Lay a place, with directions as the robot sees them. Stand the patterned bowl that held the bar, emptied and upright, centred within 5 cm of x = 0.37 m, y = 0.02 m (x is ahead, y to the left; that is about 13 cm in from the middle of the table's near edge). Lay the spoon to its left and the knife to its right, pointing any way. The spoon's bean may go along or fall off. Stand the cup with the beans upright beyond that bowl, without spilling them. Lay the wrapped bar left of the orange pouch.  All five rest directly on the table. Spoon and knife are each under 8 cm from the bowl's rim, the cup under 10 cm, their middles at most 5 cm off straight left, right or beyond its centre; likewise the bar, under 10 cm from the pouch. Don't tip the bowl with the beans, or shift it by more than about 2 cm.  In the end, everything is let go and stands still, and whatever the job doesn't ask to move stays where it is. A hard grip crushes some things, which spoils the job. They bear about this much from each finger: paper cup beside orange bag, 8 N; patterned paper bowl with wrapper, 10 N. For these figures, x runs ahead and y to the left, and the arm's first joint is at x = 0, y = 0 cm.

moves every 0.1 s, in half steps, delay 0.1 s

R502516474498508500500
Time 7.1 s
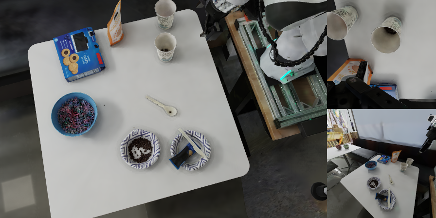C573 R528697380474594521513525404089e663624384

R501532450494518498500
R501536444494518498500
R500544430492522498500
R499548424490524497500
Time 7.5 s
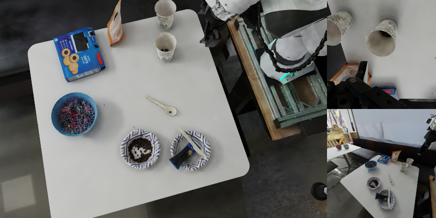C573 R529701375476595522507524403089e662622383

R499552416488528497500
R498542430490524497500
R496544428490526497500
R495544422488528497500
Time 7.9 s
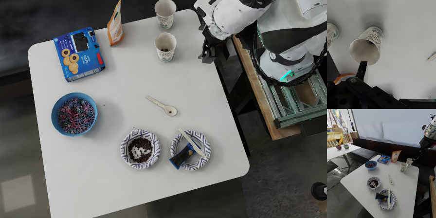C573 R530709364480596521495520402089e656619381

R495546412488530497500
R495536424490524497500
R495538422488524495500
R493540417488526495500
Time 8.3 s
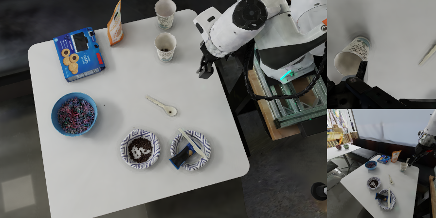C573 R530716354484597519483517403089e649616379

R494546409486530495500
R495538424490524495500
R495542420488526495500
R495544418488528495500
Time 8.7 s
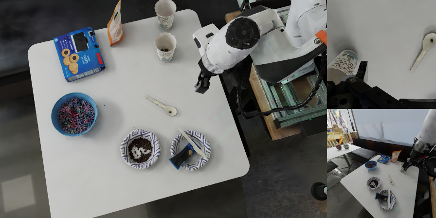C573 R530722344487598517472513405089e641613376

R496548410488530495500
R495538424490524495500
R495540422488526495500
R493542419488528495500
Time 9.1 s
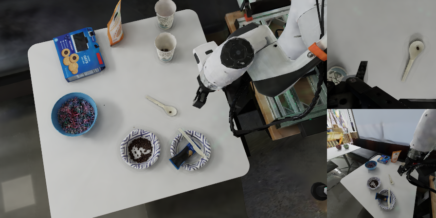C573 R531729333490599514462509408089e632611373

R493548413488532495500
R492540427490526495500
R493542423488528495500
R491544419488528495500
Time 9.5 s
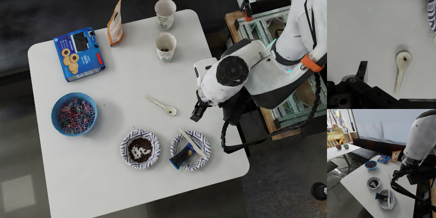C573 R531735323493599511451506413089e623610371

R491548413488532495500
R492540427490526495500
R491544425490526493500
R488542429492526496500
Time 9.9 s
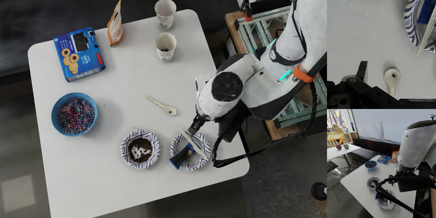C573 R532741312496600506440503420089e613611369

R486542431492524498500
R488538435492522498500
R487530449494518498500
R489524457496514498500
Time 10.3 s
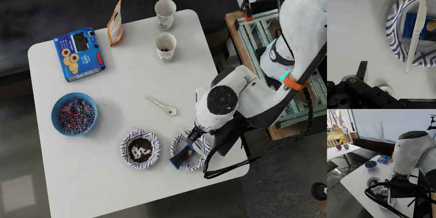C573 R532747303499600503432501427089e603612367

R488518463496512498500
R490514467498512500500
R492512469498510500500
R492510471498508500500
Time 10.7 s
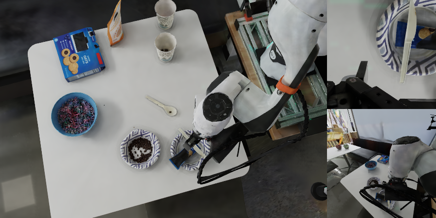C573 R531750300500600501429501430089e598613367

R494510474498508500500
R494508474498508502500
R493508476498508502500
R495506480
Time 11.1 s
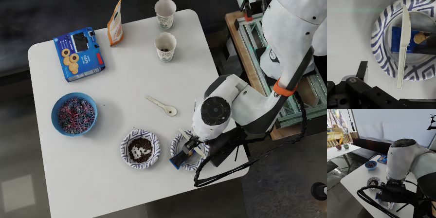C573 R531752297501600500426501433089e594614366

R495502486
R495500490
R493498492
R492498494
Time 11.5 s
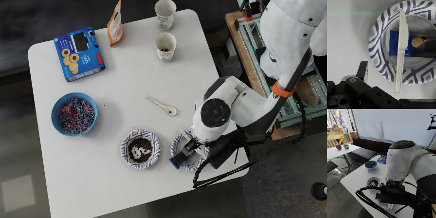C573 R531752296501600500425500434089e593615366

R492498494
R494498494
R496498496
hold
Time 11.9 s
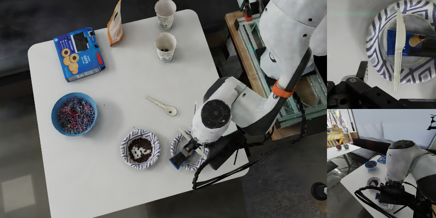C573 R531752295500600500425500434089e592615366

hold
hold
hold
R491526513500498500460
R480552525500496500460
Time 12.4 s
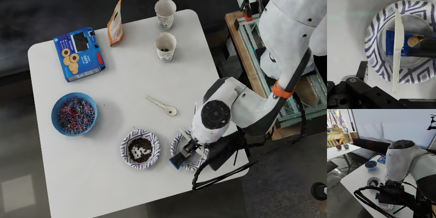C573 R530752295500600500425500434086e591615366

R483554523500496498460
R487568521500498498460
R493566516500498498468
R493562510500498500478
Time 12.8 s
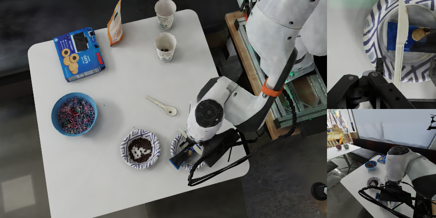C573 R527761299500600501426500433047e585618366

R496554508498500498488
R496542504
R496532502
R496524500
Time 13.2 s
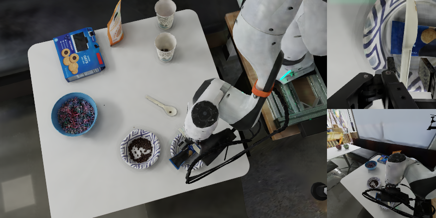C573 R527768300501600500426501433034e579621365

R496520498
R498520498
R498520498
R498520498
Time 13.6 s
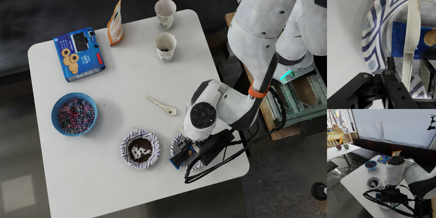C573 R527771300501600500426501433034e576623365

R496516498
R496510498
R496504498
hold
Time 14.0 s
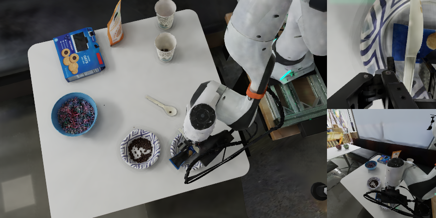C573 R527773300501600500426501433034e574624364

hold
hold
hold
hold
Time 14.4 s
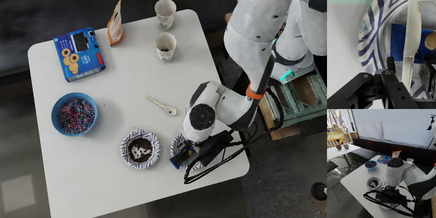C573 R526774300501600500426500433034e574624364

hold
R500498502500500502466
R500498502500500502466
R502498502500500500469
R502498502502500500479
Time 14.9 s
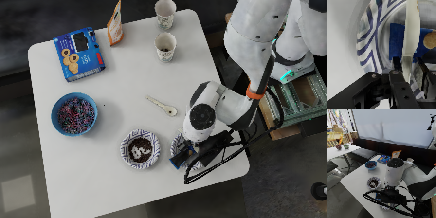C573 R526774299500600500426500433011e574624364

R502498502502500500489
R502498502502500500489
R502498502500498500489
R502498502
R502498502
R502498502
R502498502
R502474502
R502450502
R504434504
R506424506
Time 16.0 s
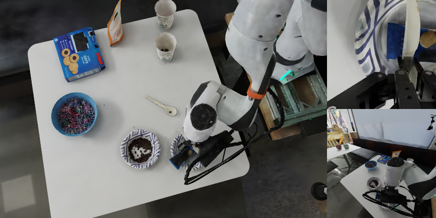C573 R526771299499600500426499432011e576623364

R507442510
R509464513
R511484513
R511496511
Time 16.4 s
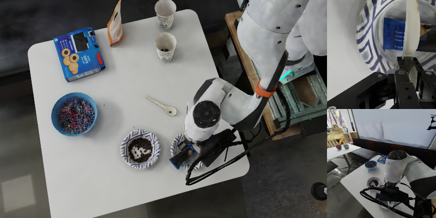C573 R525763299498600500427498432011e582619365

R506498506
hold
hold
R500498496
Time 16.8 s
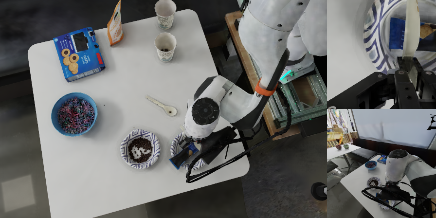C573 R526763300500600500427500432011e583619366

R500498496
hold
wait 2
R498500526502492500490
R499502552504482498490
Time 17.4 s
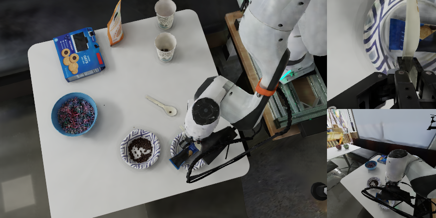C573 R527763300500600500427500431011e583618367

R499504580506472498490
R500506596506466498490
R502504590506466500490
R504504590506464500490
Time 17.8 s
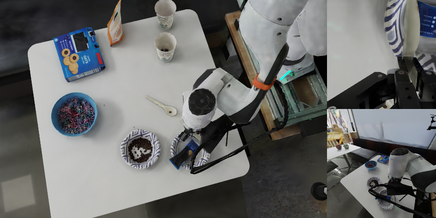C573 R526763310502600503437503423011e585617368

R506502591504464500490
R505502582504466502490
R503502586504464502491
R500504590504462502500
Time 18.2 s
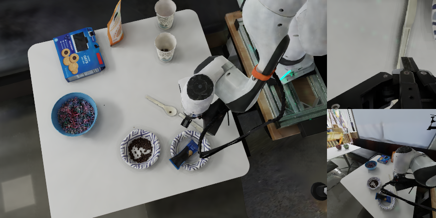C573 R527764325503600507453508412000e589615371

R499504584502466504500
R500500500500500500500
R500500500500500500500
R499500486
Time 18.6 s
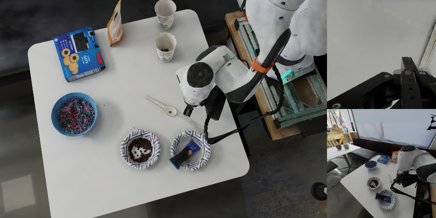C573 R527765333503600509461509408000e592614372

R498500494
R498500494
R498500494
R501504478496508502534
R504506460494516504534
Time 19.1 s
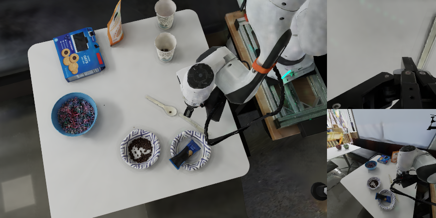C573 R527765332503600509461509408003e592614372

R510520436490528505531
R513532421486534507522
R512534431486530505512
R509548446488524503500
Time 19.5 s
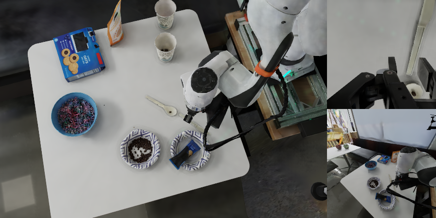C573 R529765326502600505452505413033e591615371

R504554464492518504500
R500558474494514504500
R497556478494510504500
R497550480494508502500
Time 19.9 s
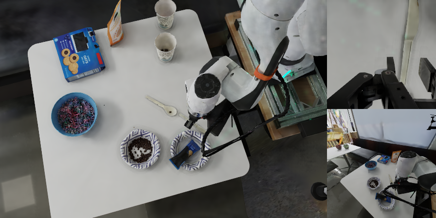C573 R531771321501600502444502417034e585617370

R495544482496506502500
R493538484
R491536483
R491534483
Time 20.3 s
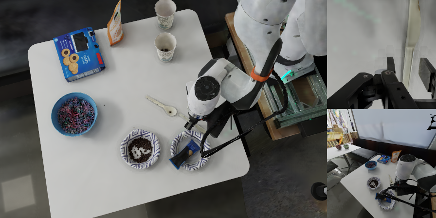C573 R531775321501600501443502418034e581619370

R491534485
R493530486
R493524488
R493520488
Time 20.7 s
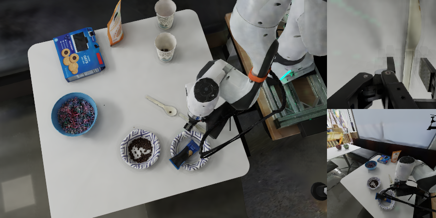C573 R531777321501600501442502418034e579620369

R493518488
R493516488
R493516488
R497514490
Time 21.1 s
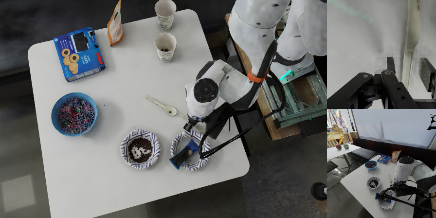C573 R530778320500600501442501418034e578621369

R498512492
R498506496
hold
hold
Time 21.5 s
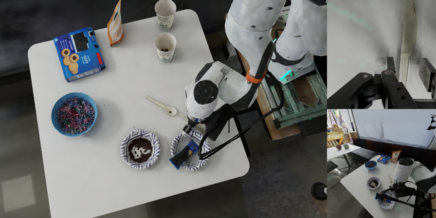C573 R530780319500600500442500419034e576622368

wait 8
R502500502
R502502502
R502504502
R502506502
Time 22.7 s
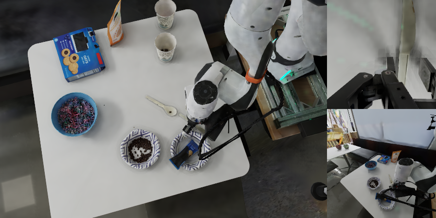C573 R530780319500600500442500419034e575622368

R502508502
R502510500
R502510500
R502508498
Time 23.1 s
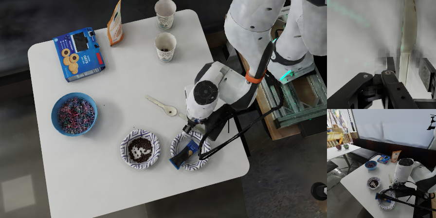C573 R530780319500600500442500418034e575622368

R502508498
R502508498
R502508498
R502508498
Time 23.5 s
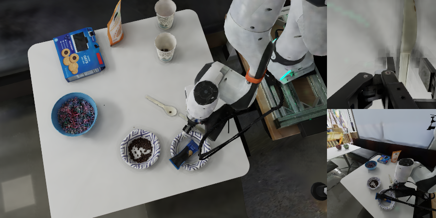C573 R530780319500600500442500419034e575623368

R502506498
hold
hold
hold
R500502500500500500466
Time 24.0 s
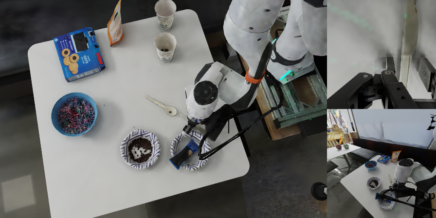C573 R530781319500600500442500419034e575623368

R500502500500500500466
R500502500500500500469
R504498502500500500479e504498502
R504498502500500500489
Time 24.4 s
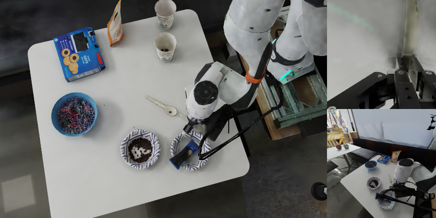C573 R530781319500600500442500419011e575623368

R504498502500500498490
R504498502500500498490
R504498502
R504498502
R504498502
R504498502
R504466502
R504436502
R502414506
R499398512
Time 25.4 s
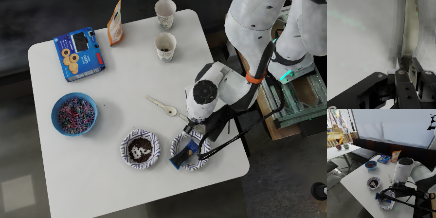C573 R530778318502600498441500420011e577621369

R501420518504496504490
R505446520506496504490
R507470520504496502490
R507484516
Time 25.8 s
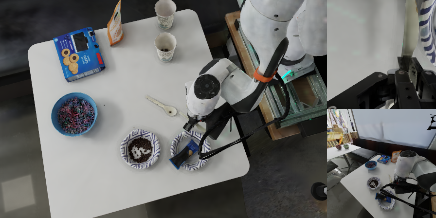C573 R530768318500600499441499419011e586617370

R505488512
R501488510
R502488508
R502490504
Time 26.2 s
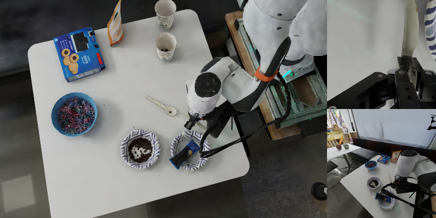C573 R530767319501600499441500419011e588616370

R502494502
hold
hold
hold
